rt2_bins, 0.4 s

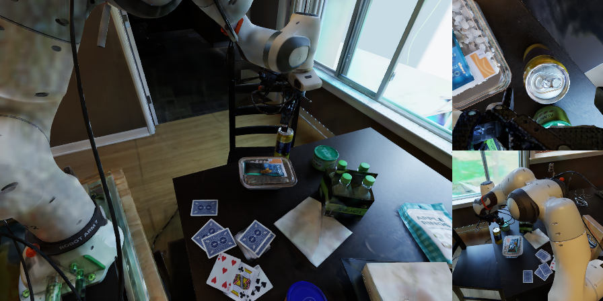R 684 54 171, 0 0 -100, 83 55 0, 88. Camera 161 -405 629, 38 66 -65, 85 -52 -3

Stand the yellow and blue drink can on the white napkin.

0 126 127 104 128 128 128 0
